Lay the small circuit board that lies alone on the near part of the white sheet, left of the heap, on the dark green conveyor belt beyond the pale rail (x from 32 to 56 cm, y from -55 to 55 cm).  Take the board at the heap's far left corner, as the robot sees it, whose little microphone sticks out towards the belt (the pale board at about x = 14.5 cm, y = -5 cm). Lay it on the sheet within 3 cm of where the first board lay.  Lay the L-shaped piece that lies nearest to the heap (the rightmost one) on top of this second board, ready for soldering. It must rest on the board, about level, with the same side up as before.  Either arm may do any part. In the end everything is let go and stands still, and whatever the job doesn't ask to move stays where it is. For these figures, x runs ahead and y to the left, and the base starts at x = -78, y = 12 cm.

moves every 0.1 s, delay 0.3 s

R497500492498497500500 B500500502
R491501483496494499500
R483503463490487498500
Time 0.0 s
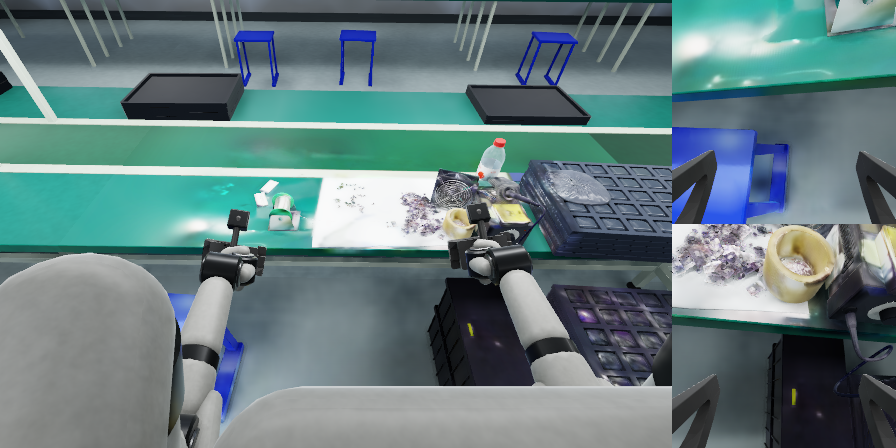C545 R586651388516566573597477500089e575598270 L440655386484568571597523500089e453599271

R474508445485482498500
R474508434483479497500
R475507431483478497500
R474507430482478497500
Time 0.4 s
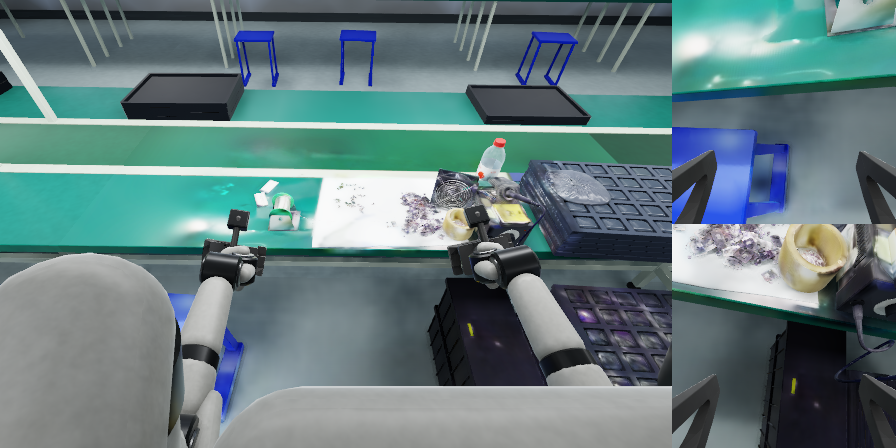C545 R579650374505575566595475520089e583597262 L440655386484568571597523500089e453599271

R474507430482478497500
R474506430482477497500
R475505429482477496500
R475504430483478496500
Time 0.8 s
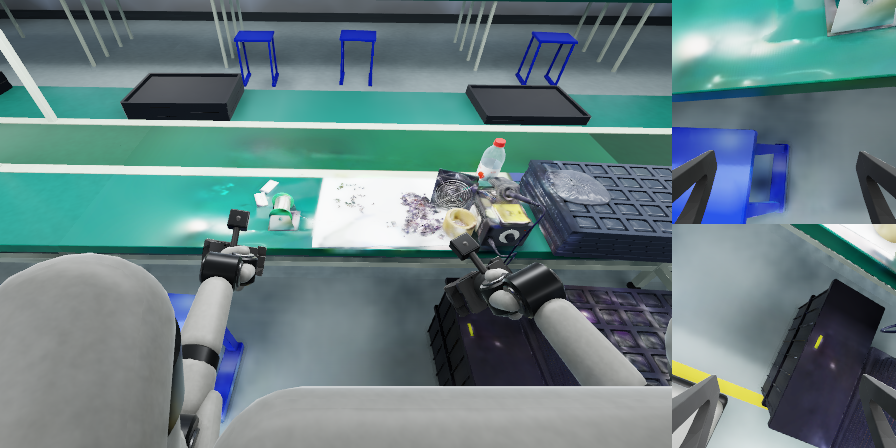C545 R570650352493586550585479549089e596591252 L440655386484568571597523500089e454599271

R476503432483479497500
R481503442485482497500
R487500455488484496500e515471516
R493497474494489497500e511476517
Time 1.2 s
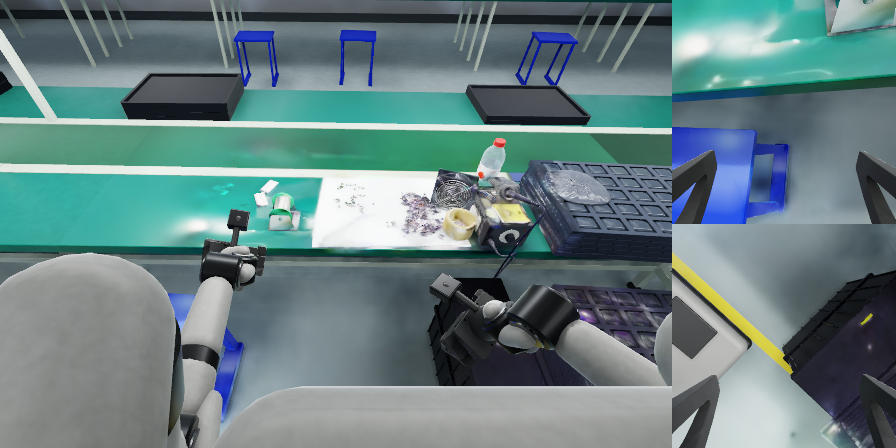C545 R557652321484596521562494578089e608578251 L440655386484568571597523500089e454599271

R498497486497494498500
R501498496
R499500497
R499501497
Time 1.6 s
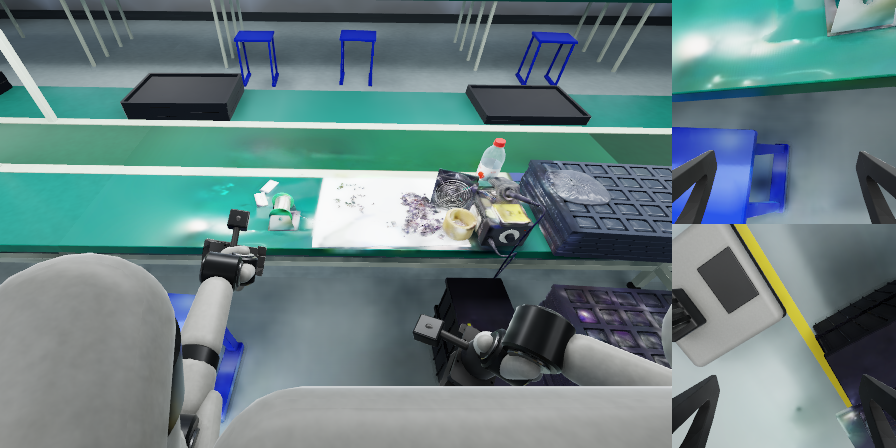C545 R554652311485598510551499586089e612571254 L440655386484568571597523500089e454599271

R499501497
R499501497
R499501497
hold
B505501500
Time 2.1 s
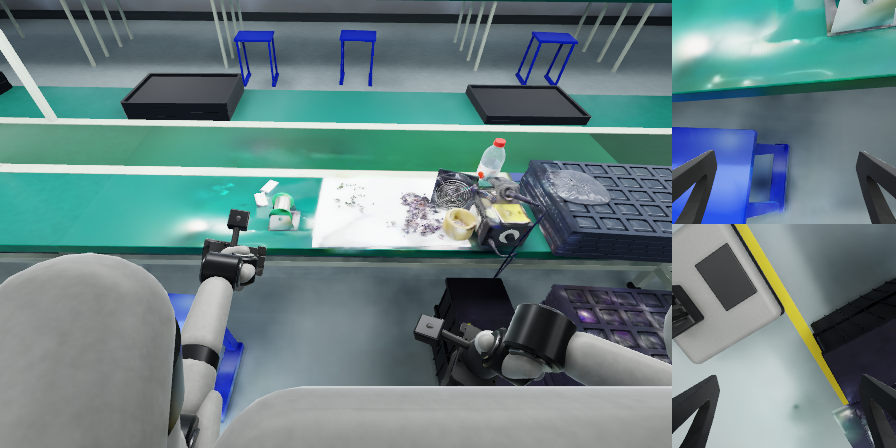C545 R553652310485598509551500586089e613570255 L440655386484568571597523500089e454599271

B510502500
B514503500
B518504500
B519504500
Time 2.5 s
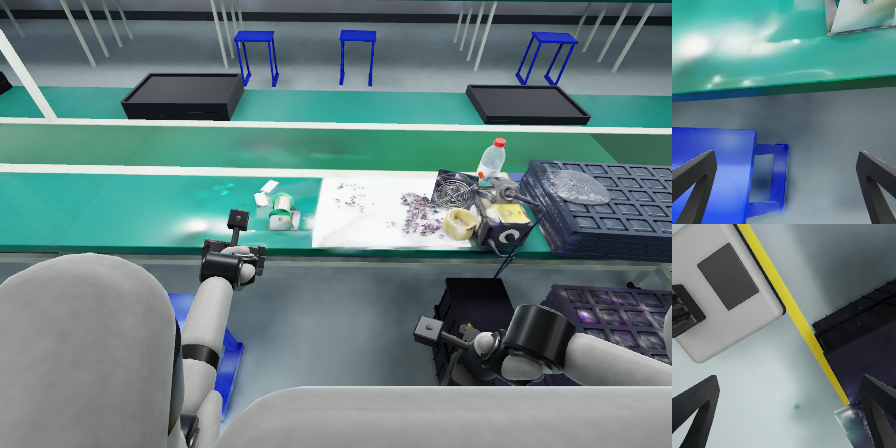C545 R553652310485598509551500586089e612570255 L440655386484568571597523500089e453599271

B519504500
B519504500
B519504500
B519504500
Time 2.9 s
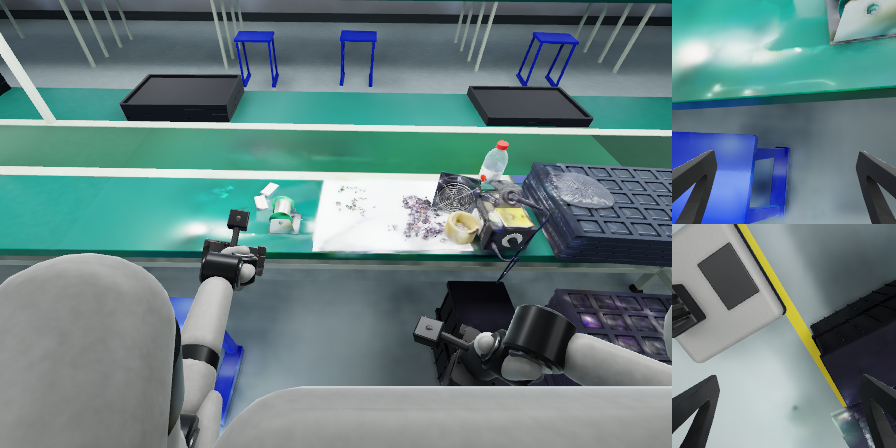C545 R553652310485598509551500586089e613570255 L440655386484568571597523500089e454599271

B519504500
B519505500
B519505500
B519505500
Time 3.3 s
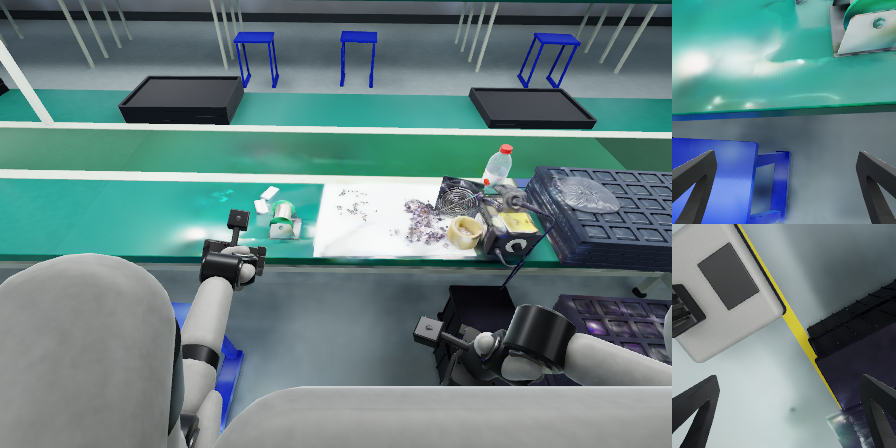C545 R553652310485598509551500586089e613570255 L440655386484568571597523500089e453599271

B519504500
B519504500
B519504500
B519504500
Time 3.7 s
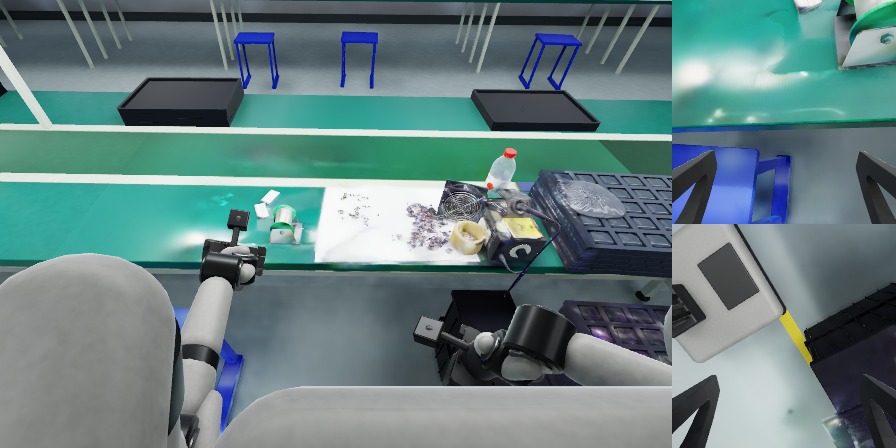C545 R553652310485598509551500586089e613570255 L440655386484568571597523500089e454599271

B519504500
B519504500
B519504500
B519504500
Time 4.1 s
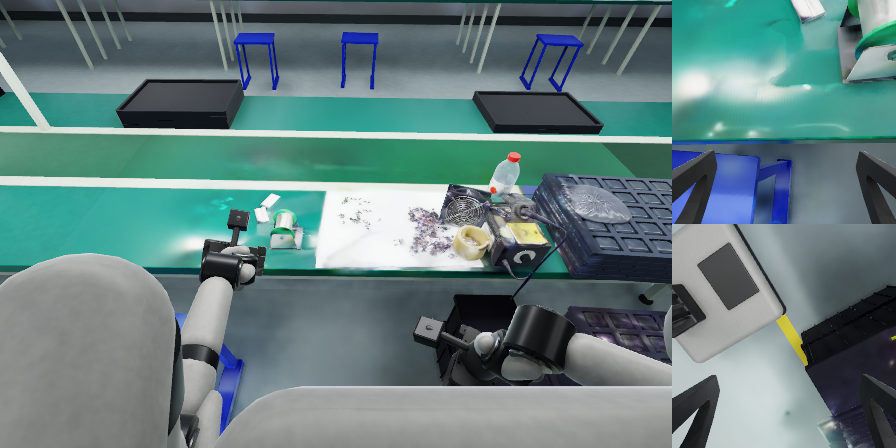C545 R553652310485598509551500586089e613570255 L440655386484568571597523500089e454599271

B519504500
B519504500
B519504500
B520504500
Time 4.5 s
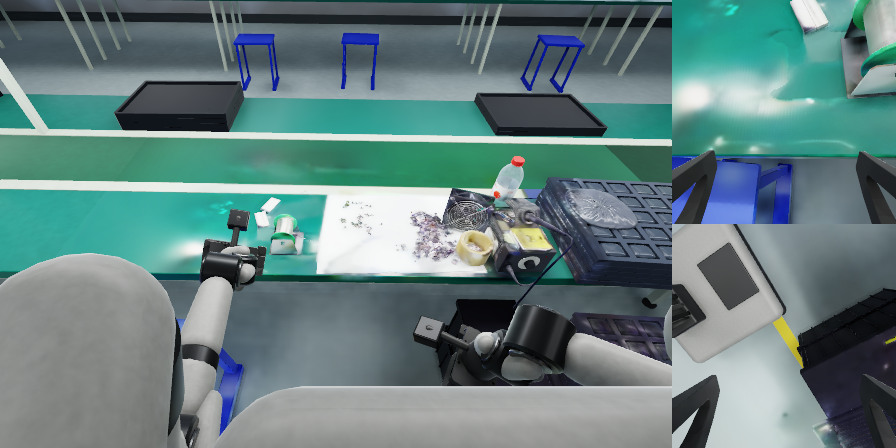C545 R553652310485598509551500586089e613570255 L440655386484568571597523500089e454599271

B520505500
B520505500
B519505500
B519504500
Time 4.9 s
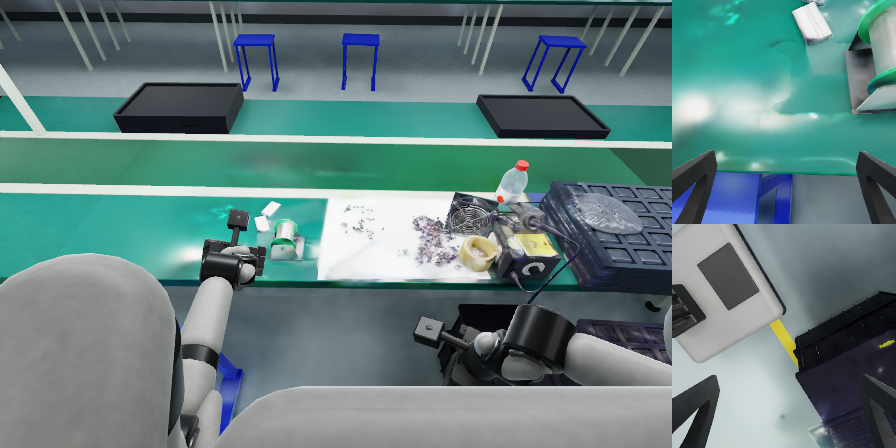C545 R553652310485598509551500586089e613570255 L440655386484568571597523500089e454599271

B519504500
B519504500
B519504500
B519504500
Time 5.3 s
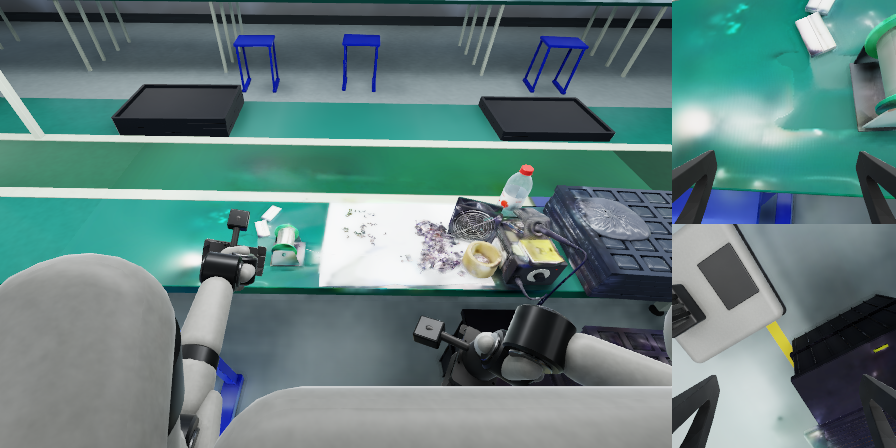C545 R553652310485598509551500586089e613570255 L440655386484568571597523500089e454599271

B519504500
B519504500
B519504500
B519504499
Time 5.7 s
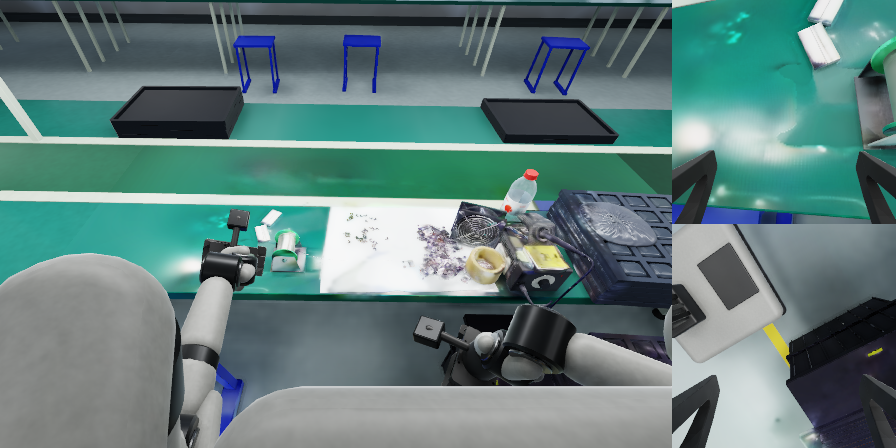C545 R553652310485598509551500586089e613570255 L440655386484568571597523500089e454599271

B519504500
B519504500
B519504500
B519505500
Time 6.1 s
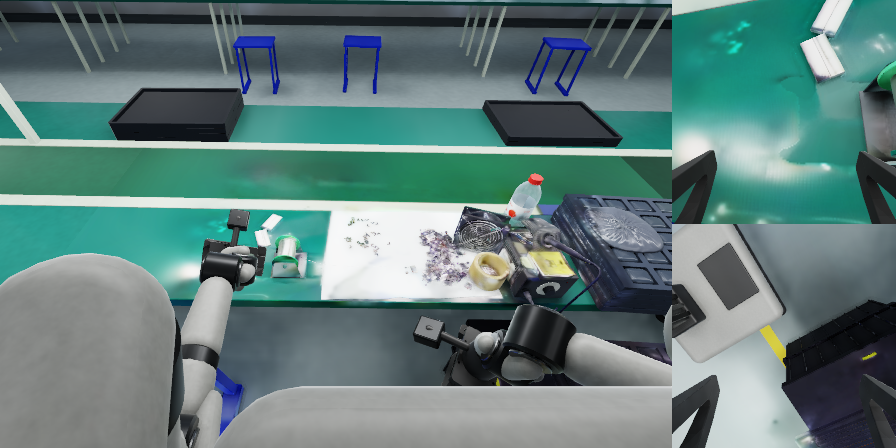C545 R553652310485598509551500586089e613570255 L440655386484568571597523500089e454599271

B519505500
B519505500
B519504500
B519504500
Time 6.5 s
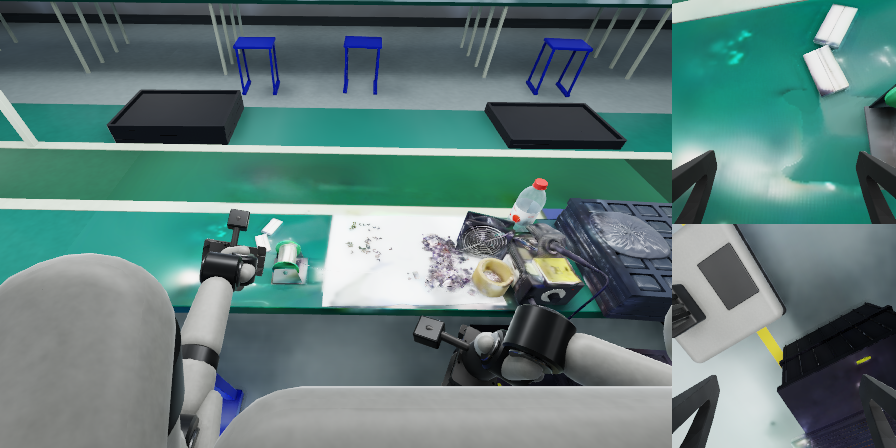C545 R553652310485598509551500586089e613570255 L440655386484568571597523500089e454599271

B519504500
B520504500
B520504500
B520504500
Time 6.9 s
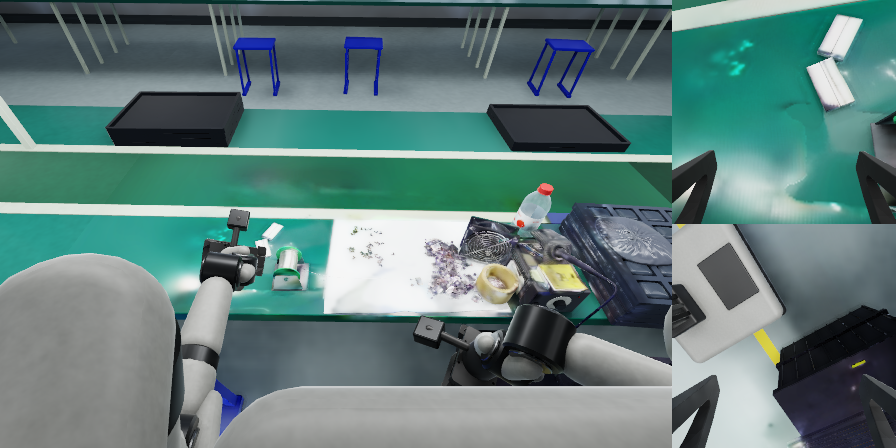C545 R553652310485598509551500586089e613570255 L440655386484568571597523500089e454599271

B519504500
B519504500
B519504500
B519504500
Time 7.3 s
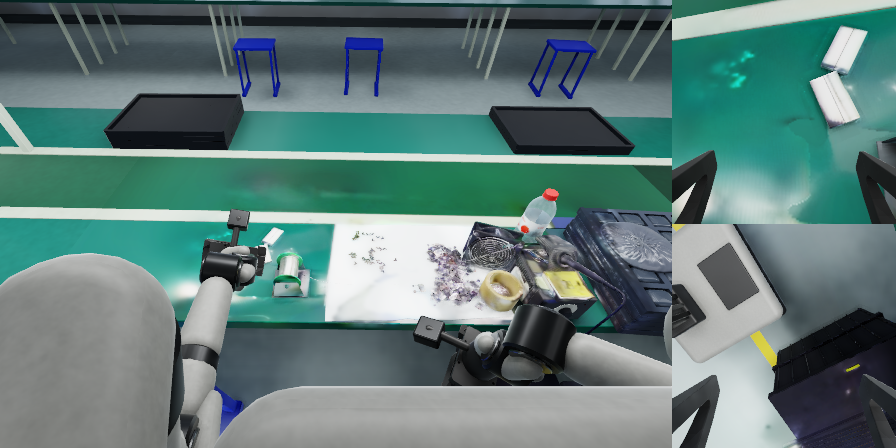C545 R553652310485598509551500586089e613570255 L440655386484568571597523500089e454599271

B519504500
B519505500
B519505500
B519505500
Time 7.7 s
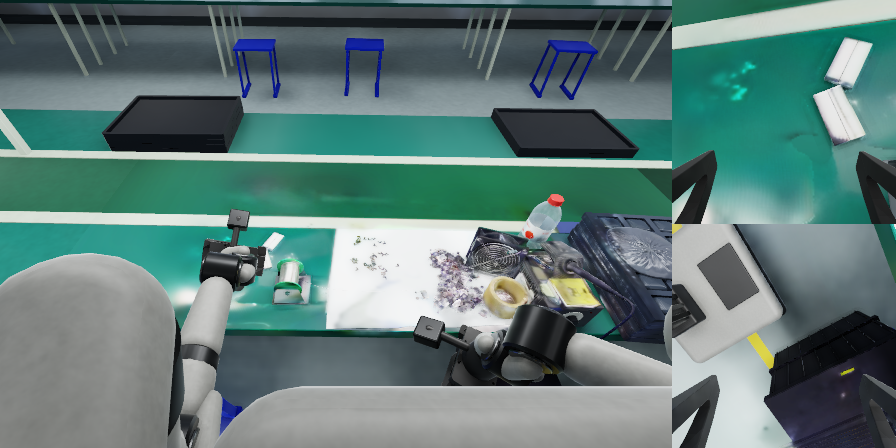C545 R553652310485598509551500586089e613570255 L440655386484568571597523500089e453599271

B519504500
B519504500
B519504500
B519504500
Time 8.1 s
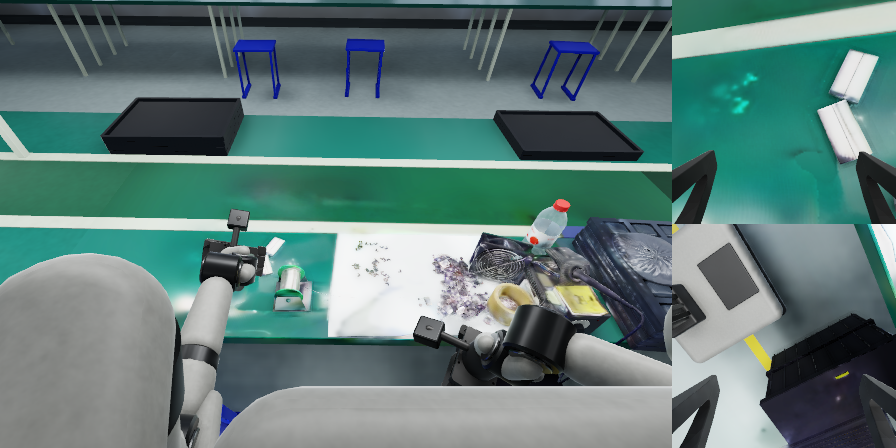C545 R553652310485598509551500586089e613570255 L440655386484568571597523500089e454599271

B519504500
B519504500
B519504500
B519504500
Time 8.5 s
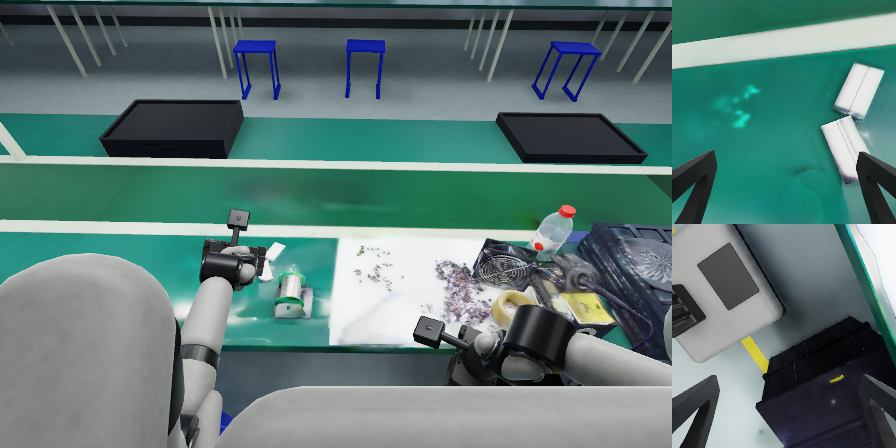C545 R553652310485598509551500586089e613570255 L440655386484568571597523500089e454599271

B519504500
B519504500
B519504500
B519504500
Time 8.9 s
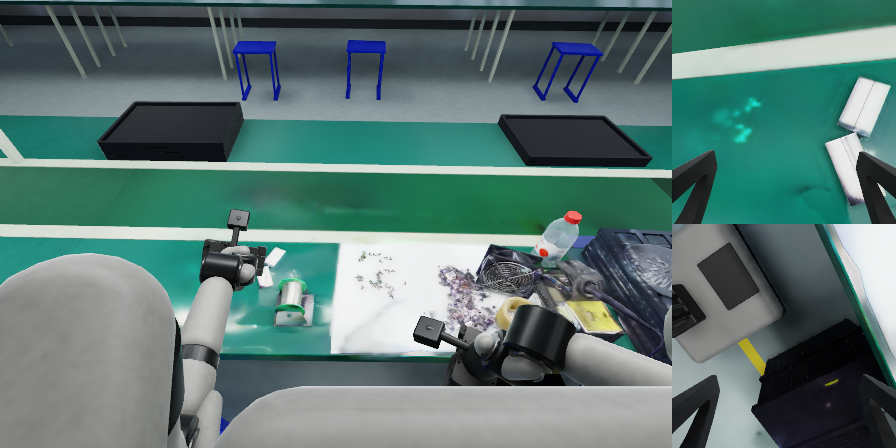C545 R553652310485598509551500586089e613570255 L440655386484568571597523500089e454599271

B519505500
B519505500
B520505500
B520504500
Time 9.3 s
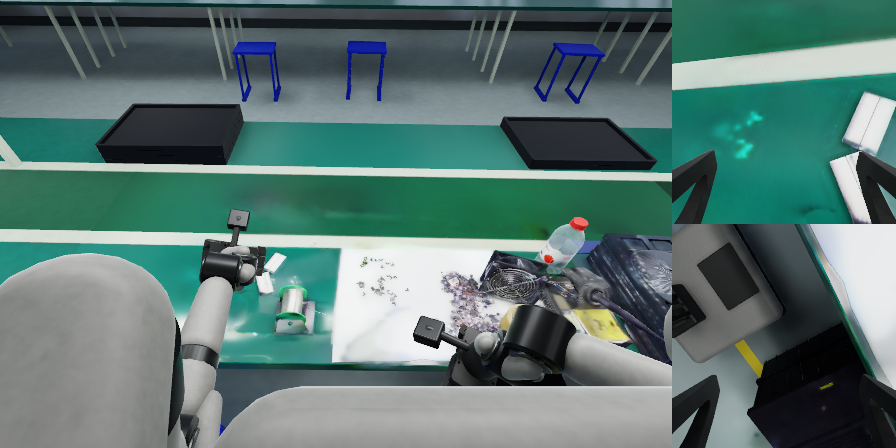C545 R553652310485598509551500586089e613570255 L440655386484568571597523500089e454599271

B520504500
B519504500
B519504500
B519504500
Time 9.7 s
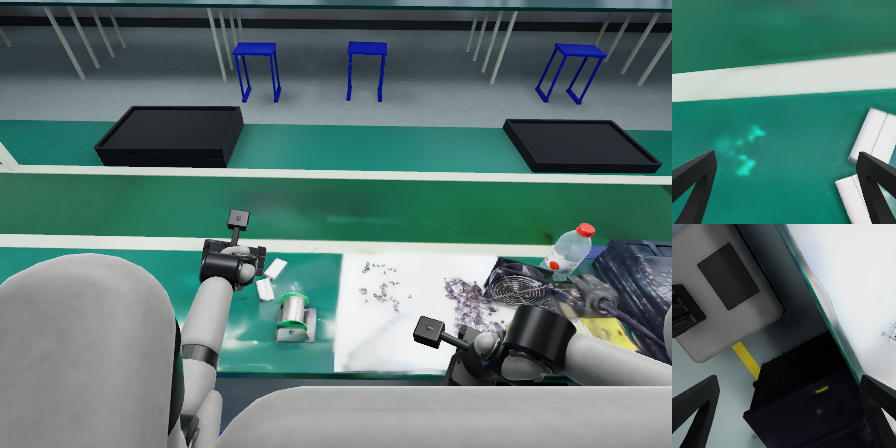C545 R553652310485598509551500586089e613570255 L440655386484568571597523500089e454599271

B519504500
B519504500
B519504500
B519504500
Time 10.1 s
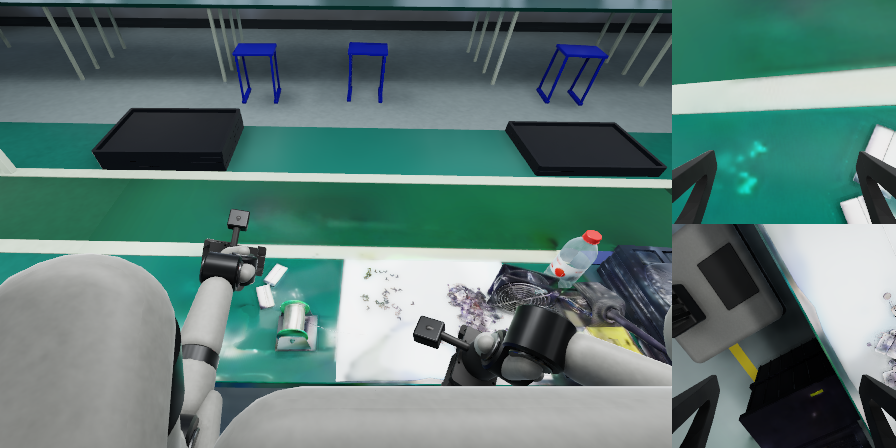C545 R553652310485598509551500586089e613570255 L440655386484568571597523500089e454599271

B519504500
B519504500
B519504500
B519505500
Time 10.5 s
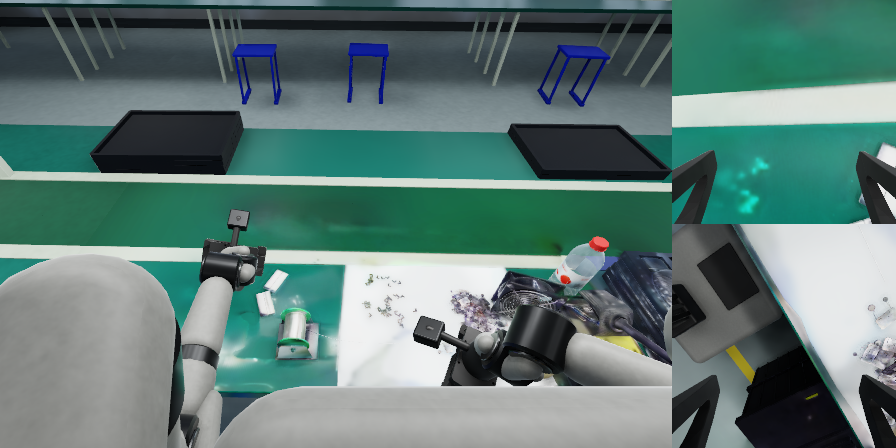C545 R553652310485598509551500586089e613570255 L440655386484568571597523500089e454599271

B519505500
B519505500
B519504500
B519504500
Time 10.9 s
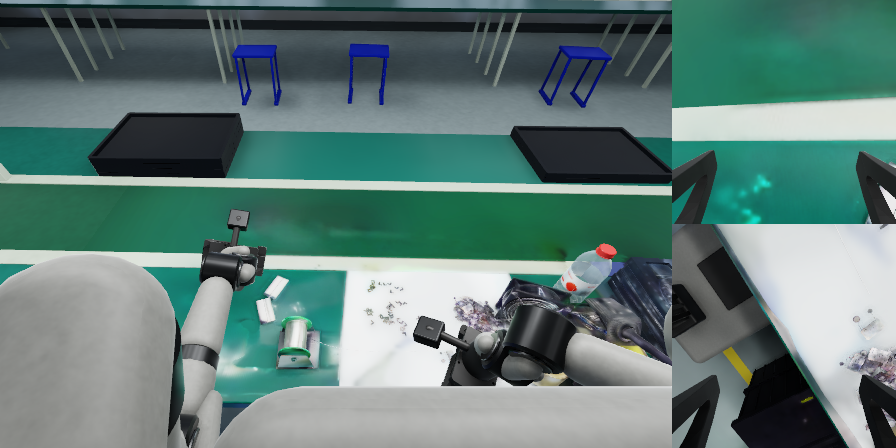C545 R553652310485598509551500586089e613570255 L440655386484568571597523500089e454599271

B519504500
B519504500
B519504500
B519504500
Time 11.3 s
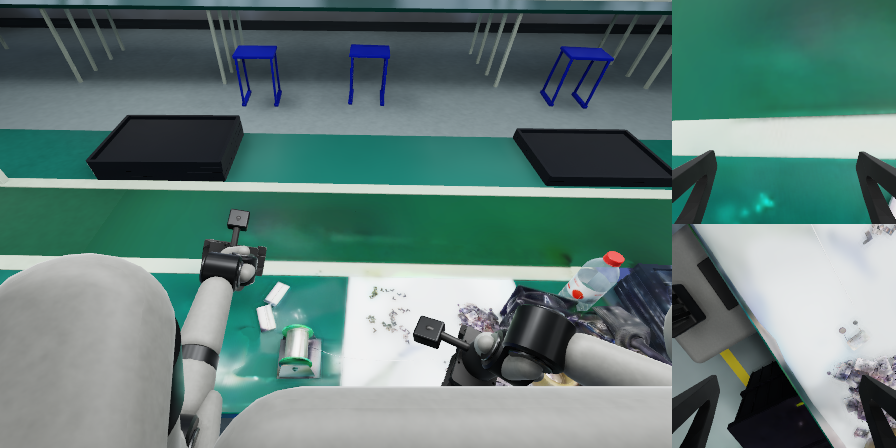C545 R553652310485598509551500586089e613570255 L440655386484568571597523500089e454599271

B519504500
B519504500
B519504500
B519504500
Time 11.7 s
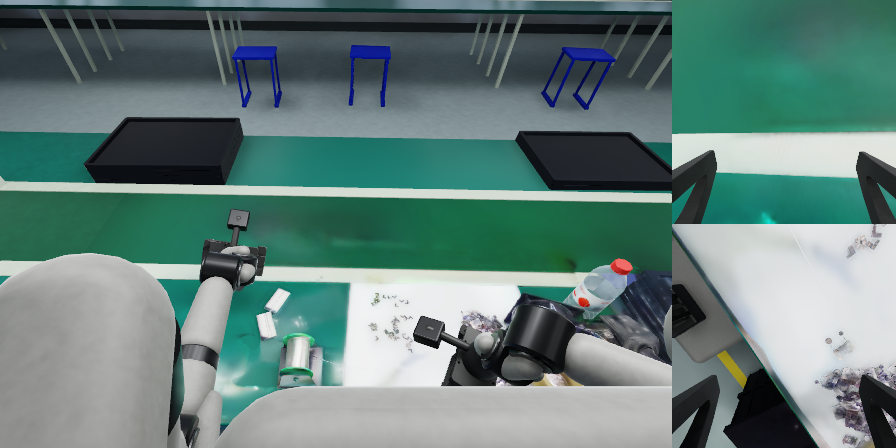C545 R553652310485598509551500586089e613570255 L440655386484568571597523500089e454599271

B519504500
B519505500
B520505500
B520505500
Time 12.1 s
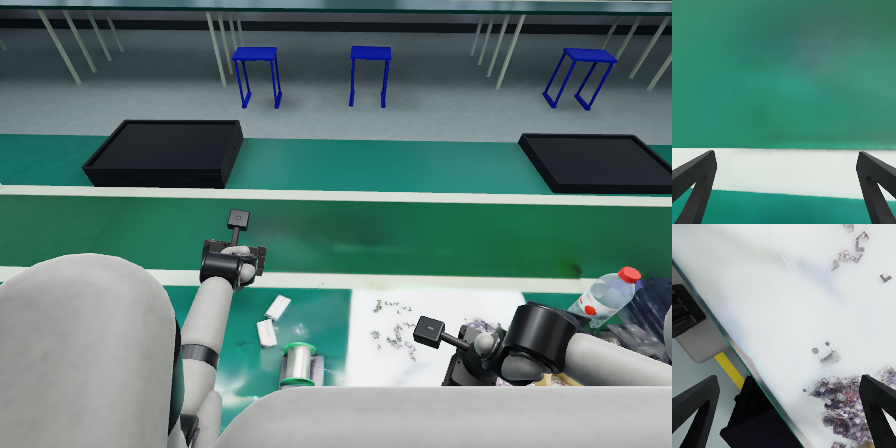C545 R553652310485598509551500586089e613570255 L440655386484568571597523500089e453599271

B520504500
B519504500
B519504500
B519504500
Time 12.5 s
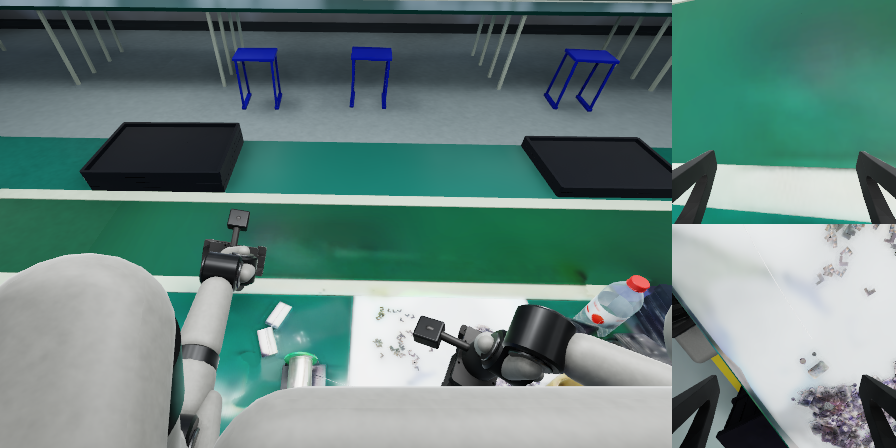C545 R553652310485598509551500586089e613570255 L440655386484568571597523500089e454599271

B519504500
B519504500
B519504500
B519504500
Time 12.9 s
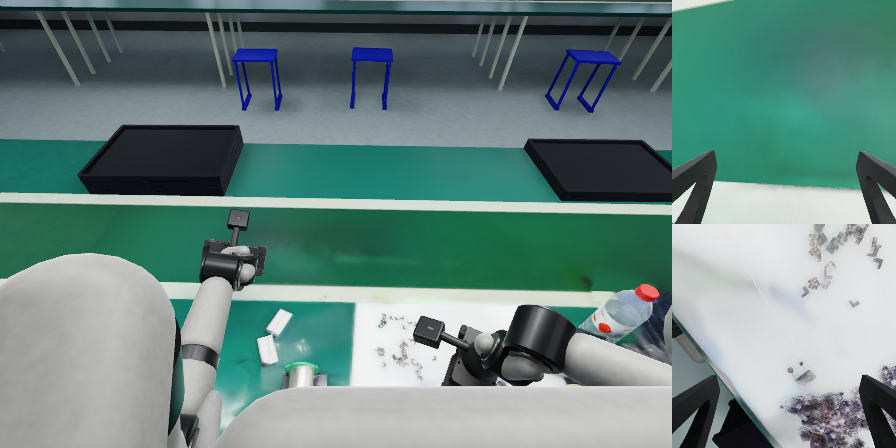C545 R553652310485598509551500586089e613570255 L440655386484568571597523500089e454599271

B519504500
B519504500
B519504500
B519504500
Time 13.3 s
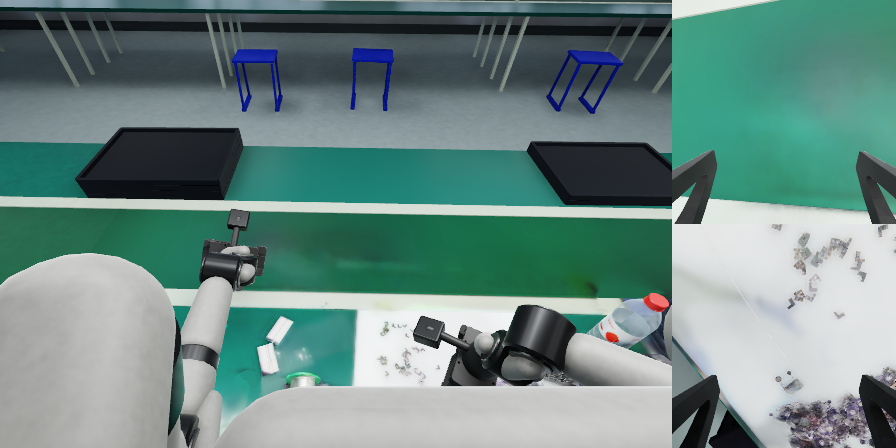C545 R553652310485598509551500586089e613570255 L440655386484568571597523500089e454599271

B519505500
B519505500
B519505500
B519504500
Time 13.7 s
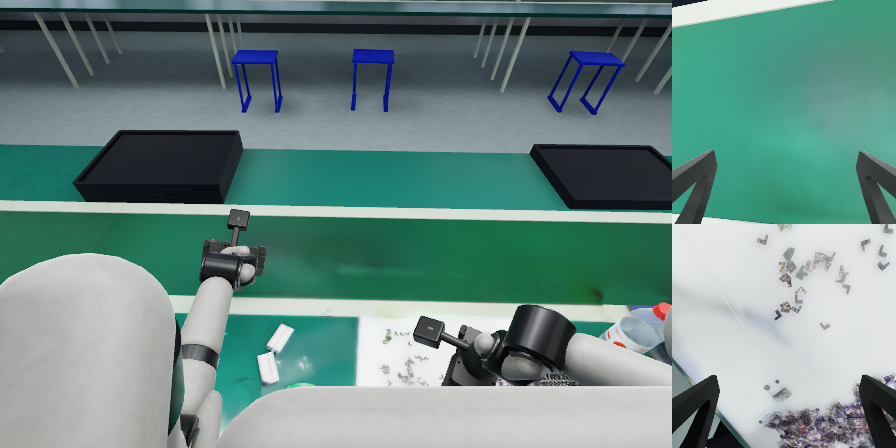C545 R553652310485598509551500586089e613570255 L440655386484568571597523500089e454599271

B519504500
B519504500
B520504500
B515503500
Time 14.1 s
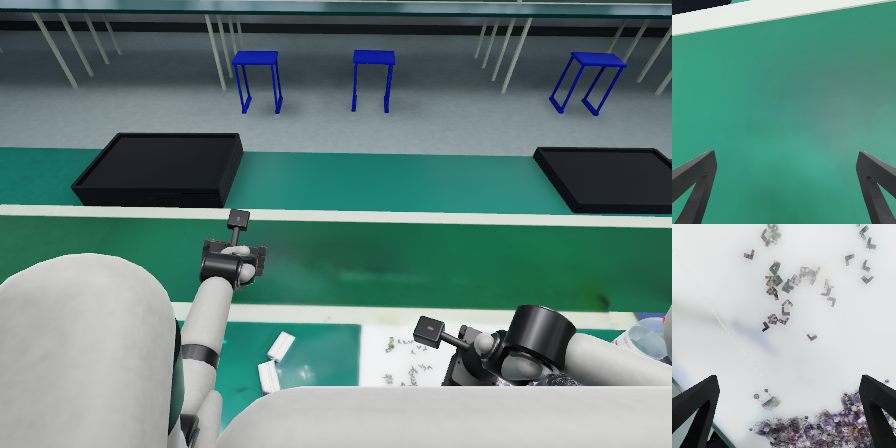C545 R553652310485598509551500586089e613570255 L440655386484568571597523500089e454599271

B510502500
B505501500
hold
hold
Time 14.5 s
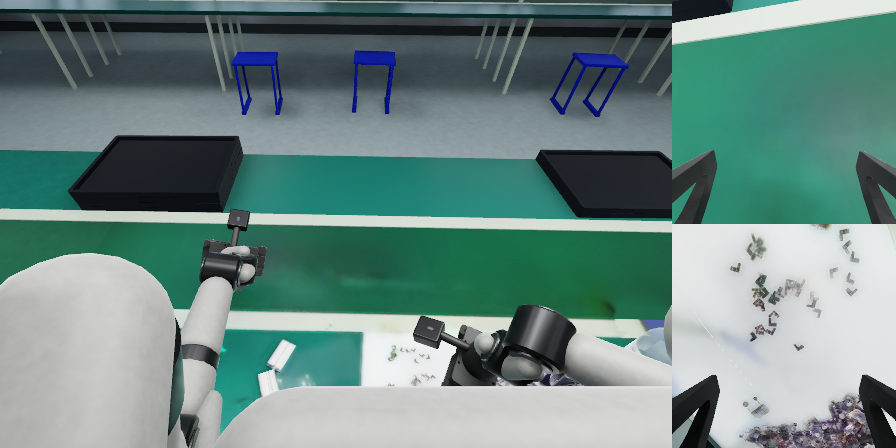C545 R553652310485598509551500586089e613570254 L440655386484568571597523500089e454599270

hold
R504503496500497499460
R508505491500493498460
R519513478499485496462
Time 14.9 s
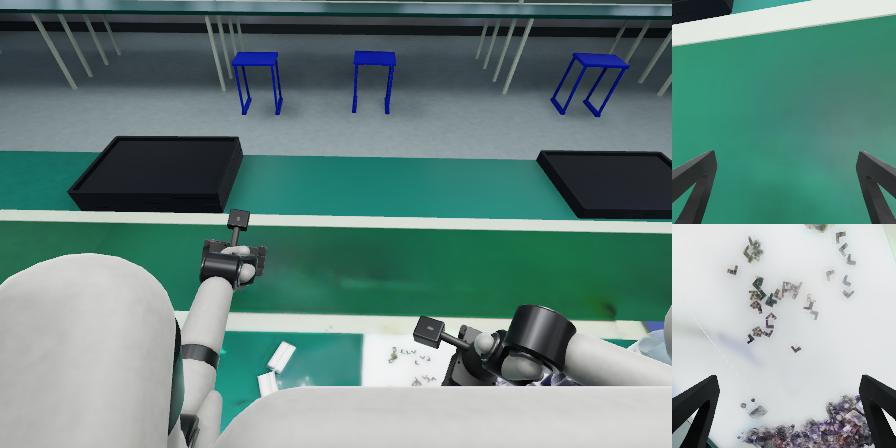C545 R553652310485598509550500587082e613568255 L440655386484568571597523500089e454599271

R528519470498479494483e514460508
R538524462497475492500e512458507
R541522466499473491500
R539523471501474492500
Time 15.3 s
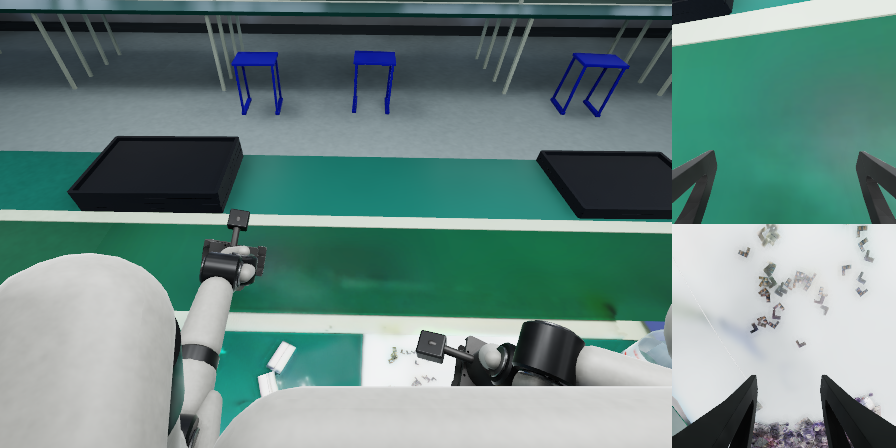C545 R559659299487599504528500596036e616560255 L440655386484568571597523500089e454599271

R533527465498475493500
R520530475497479494500
R509531486497482495500
R497522498499490498500
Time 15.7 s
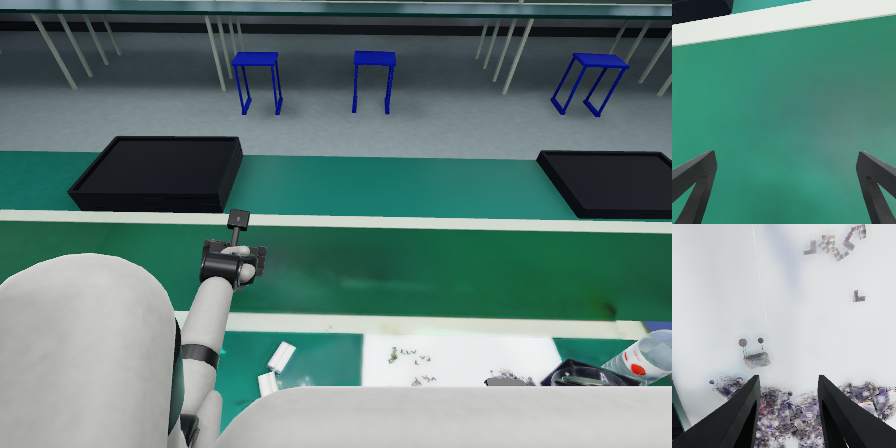C545 R573668289497600502492498600036e618554255 L440655386484568571597523500089e454599271

R493515498
R496508497
R498504497
R498501499
